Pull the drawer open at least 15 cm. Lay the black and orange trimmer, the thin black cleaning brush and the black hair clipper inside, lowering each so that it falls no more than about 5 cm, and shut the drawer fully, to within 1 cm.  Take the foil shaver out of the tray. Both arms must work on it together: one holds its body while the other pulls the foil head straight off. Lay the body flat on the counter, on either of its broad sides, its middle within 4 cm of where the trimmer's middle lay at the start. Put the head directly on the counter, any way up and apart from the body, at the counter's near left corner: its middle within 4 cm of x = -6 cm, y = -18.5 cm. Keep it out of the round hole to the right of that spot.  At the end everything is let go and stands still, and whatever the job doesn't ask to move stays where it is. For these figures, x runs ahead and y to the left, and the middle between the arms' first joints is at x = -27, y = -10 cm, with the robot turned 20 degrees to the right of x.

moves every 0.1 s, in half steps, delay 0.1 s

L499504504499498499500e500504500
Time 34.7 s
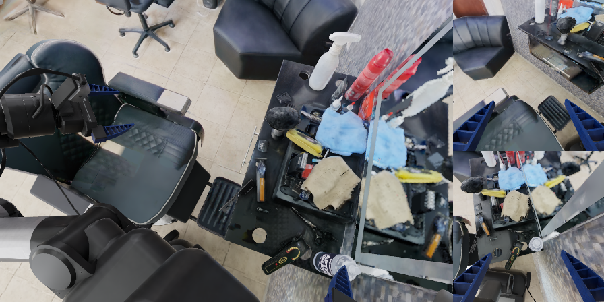C570 R559605233532580550586497449102e515570142 L437639332571558540546504411102e365640258

L491512514494492494500e503514500
L484526530490484487500e506530497
L480542542485478479500e510546499
L478560549478474474500e516560499
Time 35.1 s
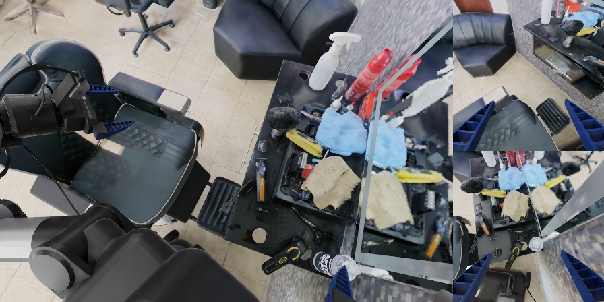C570 R559605233532580550586497449102e515570142 L434645337572555543555494417102e367646258

L483580554472470471500e523570503
L495598555469470469500e530580505
L514618551464472466500e540586509
L538634544458474466500e551590512
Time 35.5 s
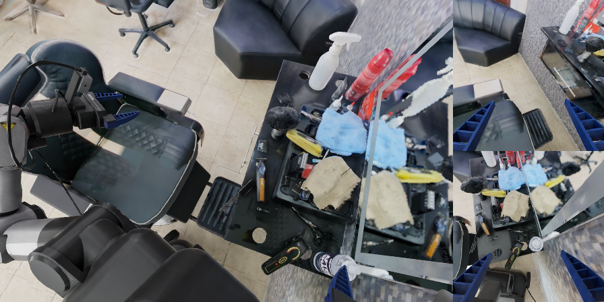C570 R559605233532580550586497449102e515570142 L432664348573549548567464436102e373660259

L568646535456480467500e561592516
L599648521458486468500e571588518
L629644503458490471500e579584518
L654632486458496474500e585576521
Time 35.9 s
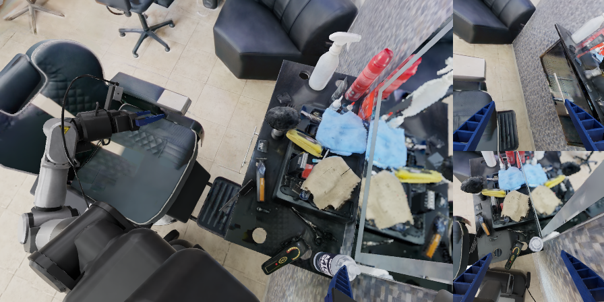C570 R559605233532580550586497449102e515570142 L449695353577548543563433461102e386677262

L674614472459504478500e589566525
L683596458466508483500e590556523
L683572447472512486500e588546518
L673554437475514488500e582536515
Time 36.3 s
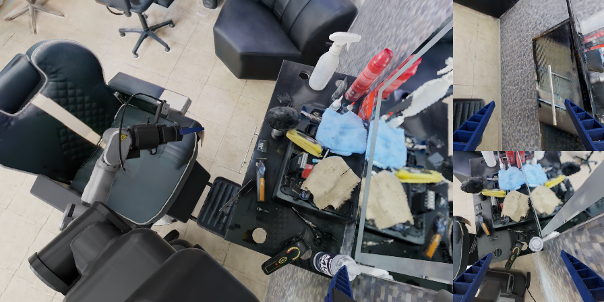C570 R559605233532580550586497449102e515570142 L484716346584547528553418479102e403689266

L653534439482514493500e572526513
L626522443489512494500e559520509
L594512453492510494500e544512505
L555506471494506497500e527506502
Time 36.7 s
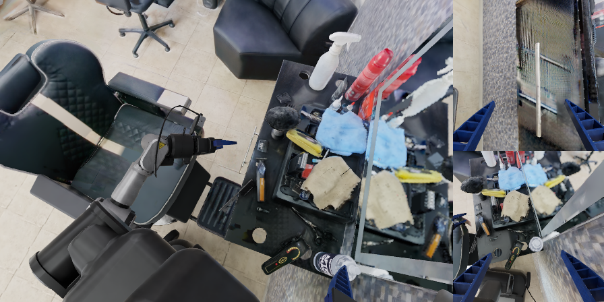C570 R559605233532580550586497449102e515570142 L510721334588545516548414483102e414694268

L521500490e511502503
L504500499
hold
hold
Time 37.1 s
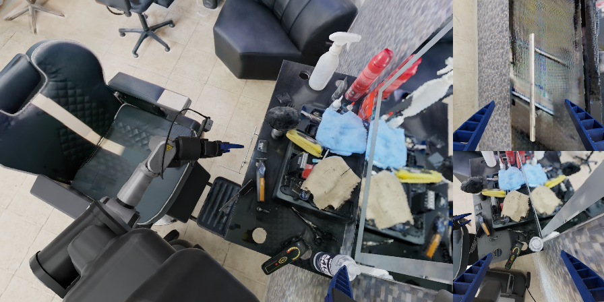C570 R559605233532580550586497449102e515570142 L513721333588545515547413483102e417694268

hold
L511504500500500500460
L524508502500500500460
L531510500500500500460
L530510502500500500460e506496517
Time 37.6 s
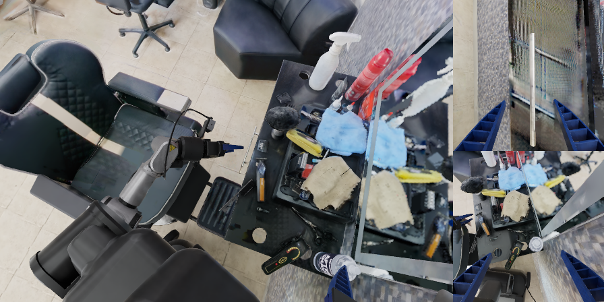C570 R559605233532580550586497449102e515570142 L516723334588546515548414483058e419694269

L530510502499500499471e503496520
L527510502500502500486
L520506500
L520506503
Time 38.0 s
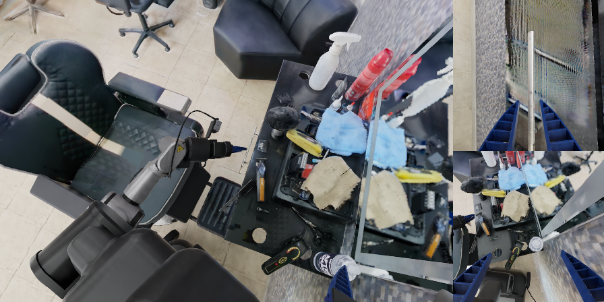C570 R559605233532580550586497449102e515570142 L521725334588545514547413484029e421694272

L524510504
L528512503e508496517
L525510503e504494518
L511506500500500500472
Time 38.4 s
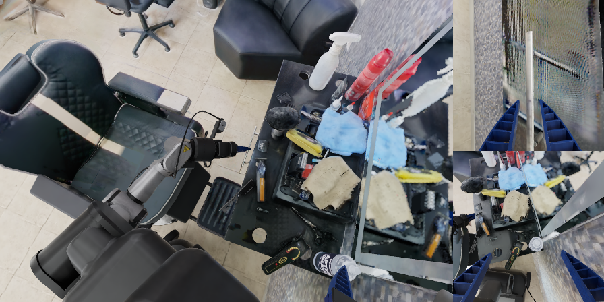C570 R559605233532580550586497449102e515570142 L526727335588545514547413483029e423694274

L503500500500500500472
L500500500500500500485
L499500501499500501491
L500500500499500501491
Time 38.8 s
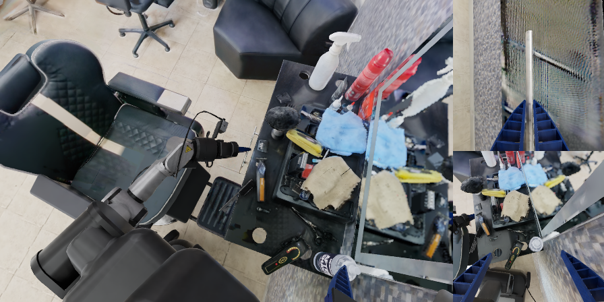C570 R559605233532580550586497449102e515570142 L526727335588545514547413484010e423694275

L500500500500500500491
L489500506
L477500508
L467502512
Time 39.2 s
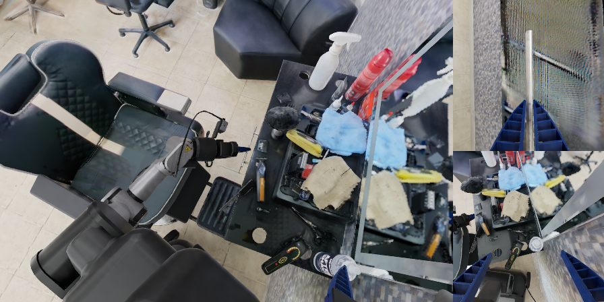C570 R559605233532580550586497449102e515570142 L525727335588545514547413483010e422693275

L472502511
L472500511
L470500512
L467500512
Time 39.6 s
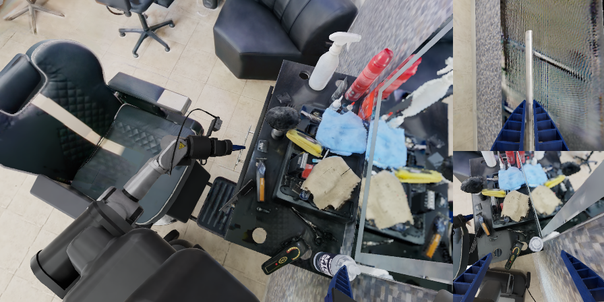C570 R559605233532580550586497449102e515570142 L519727337588545514547413483010e419693275

L469500511
L469500511
L469500511
L469500511
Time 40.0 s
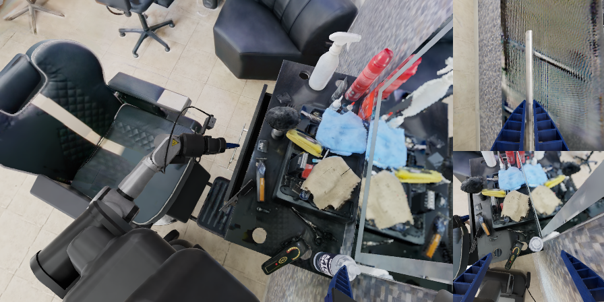C570 R559605233532580550586497449102e515570142 L514727339588545514547413483010e416692275

L476500510
L476500510
L473500510
L467500512
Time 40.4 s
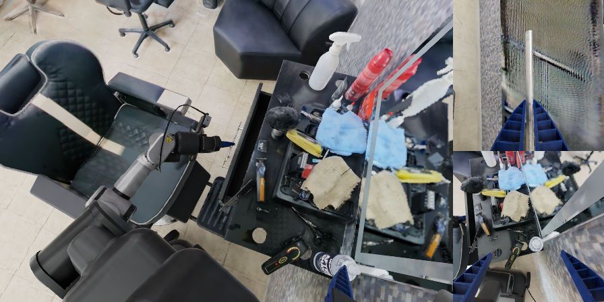C570 R559605233532580550586497449102e515570142 L509727341588545514547413483010e413691276

L469500511
L469500511
L469500511
L469500511
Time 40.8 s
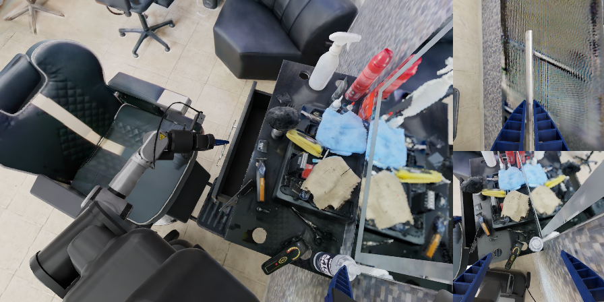C570 R559605233532580550586497449102e515570142 L503727343588545514547413483010e411690276

L476500510
L476500510
L473500510
L467500512
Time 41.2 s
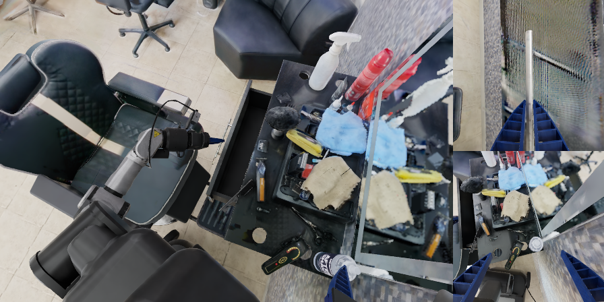C570 R559605233532580550586497449102e515570142 L499727344588545514547413483010e409689277

L467500512
L467500512
L467500512
L467500512
